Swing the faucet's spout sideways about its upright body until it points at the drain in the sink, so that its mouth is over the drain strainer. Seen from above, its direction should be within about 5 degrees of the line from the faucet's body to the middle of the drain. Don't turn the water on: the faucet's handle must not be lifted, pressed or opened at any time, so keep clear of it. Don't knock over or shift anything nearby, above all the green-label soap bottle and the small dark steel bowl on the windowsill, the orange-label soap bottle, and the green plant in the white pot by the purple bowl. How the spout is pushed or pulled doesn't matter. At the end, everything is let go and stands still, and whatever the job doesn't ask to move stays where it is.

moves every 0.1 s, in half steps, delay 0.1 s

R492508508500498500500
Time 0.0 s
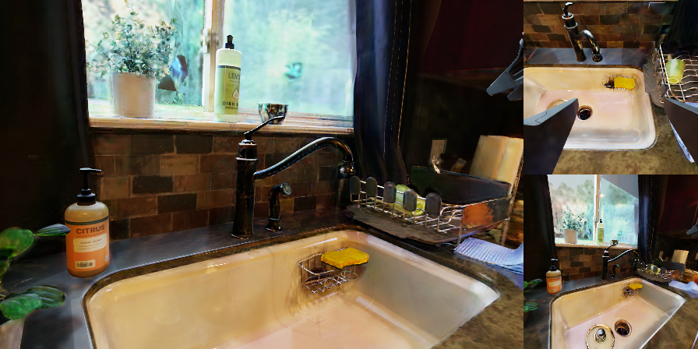C511 R594490383456562565584502554087

R484514517502496501500
R462532536503490503500
R446546553505486504500
R432560566507480505500
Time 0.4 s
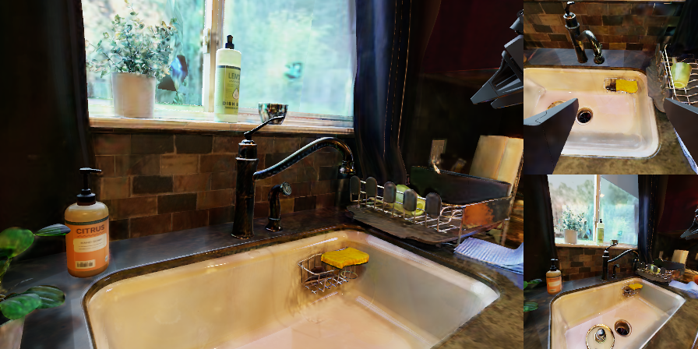C511 R587496389452560564581502559087

R425566572507480505500
R420568572507478505500
R418566571506478507500
R419562569506480507500
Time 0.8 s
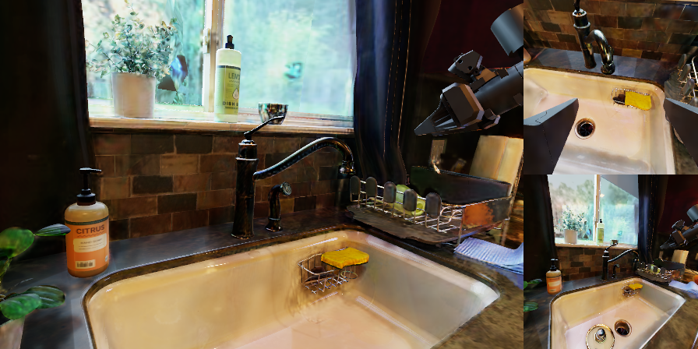C511 R571511404441556558571503570087

R423560567507480505500
R433548554507484505500
R444538543505486504500
R461524529503492503500
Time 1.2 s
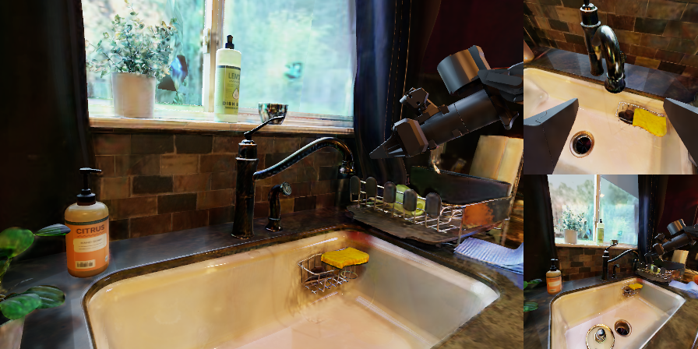C511 R558522415433552553563502578087

R475514517504494502500
R490502509
R497498503
R498496499
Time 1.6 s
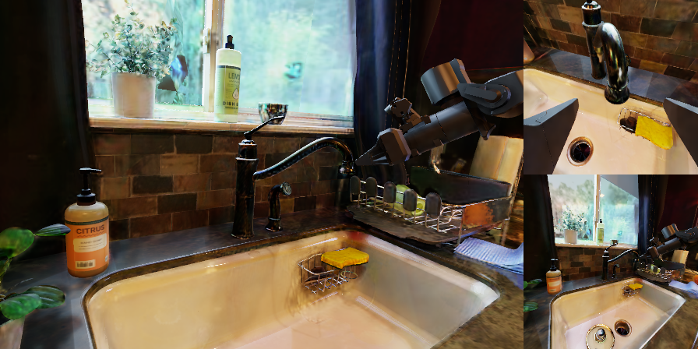C511 R555524418432551552561502579087

hold
R498496499
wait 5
R491504505
R484510511
R468522514
R456530516
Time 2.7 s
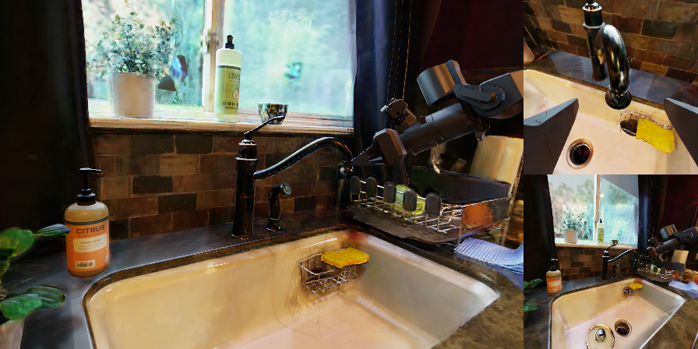C511 R551526419431551551560501580087

R454526510
R458524506
R465516495
R468512484
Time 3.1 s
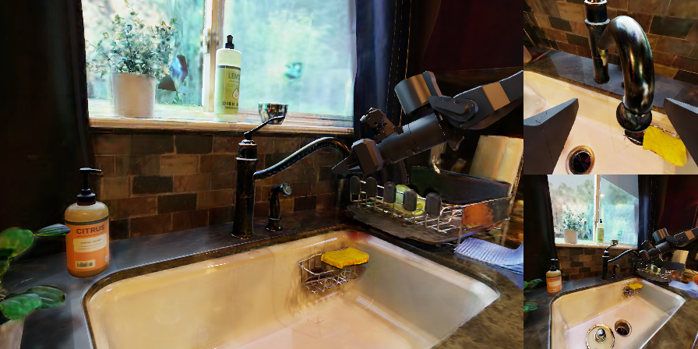C511 R542530420431551551560501580087

R476506470497498501500
R480502461
R473502447
R466504439500502500500
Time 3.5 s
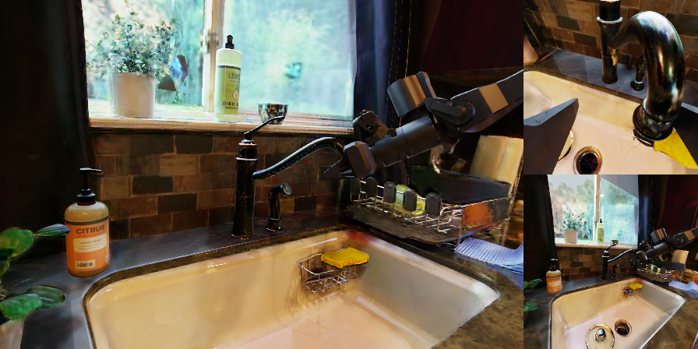C511 R538531413431551551560502580087

R460502441500512500500
R459500449500522500500
R458500457500528500500
R459500464500528500500
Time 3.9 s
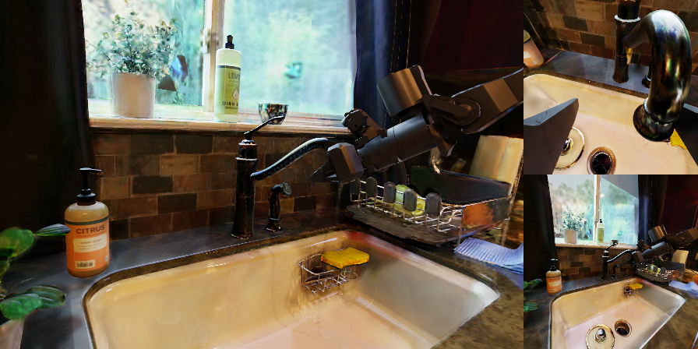C511 R530531402437551559569501572087

R460500467500522500500
R462502468500516500500
R466500474500510500500
R472502479
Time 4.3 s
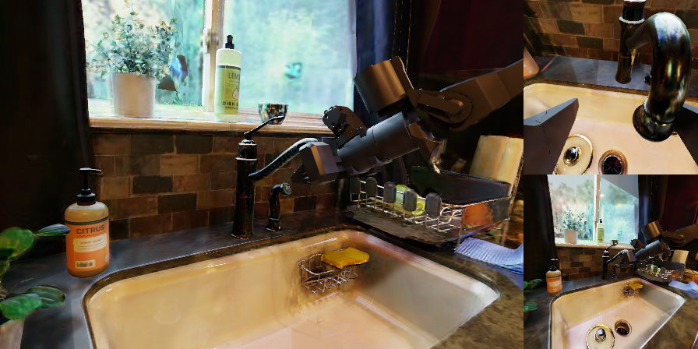C511 R522531396445551566577501563087

R481500487
R489500491
R495500498
hold
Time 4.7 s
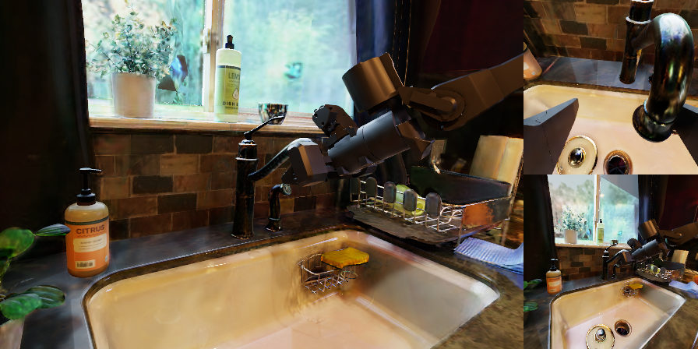C511 R520531394446551567578501563087

hold
hold
R509498500
R516496498
R532486488500498500500
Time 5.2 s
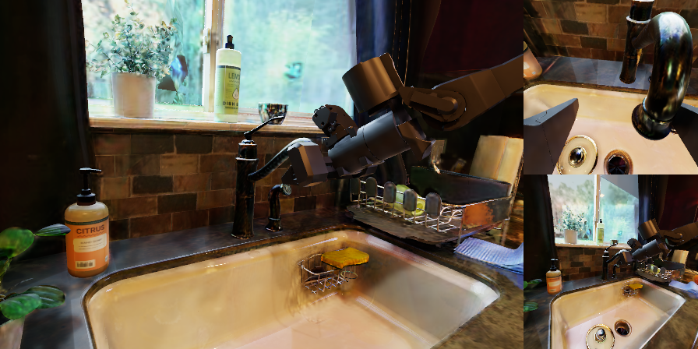C511 R521531394446551567578501563087

R544478475500496500500
R556470457500494500500
R562462444500492500500
R559462445500492500500
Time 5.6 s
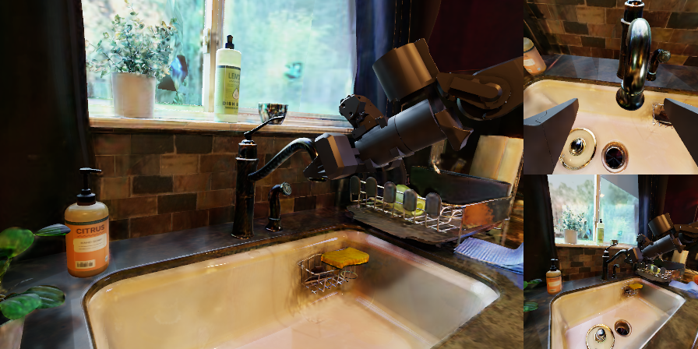C511 R531524386443551565576501565087

R550466450500494500500
R536478463
R522488475500496500500
R510494491
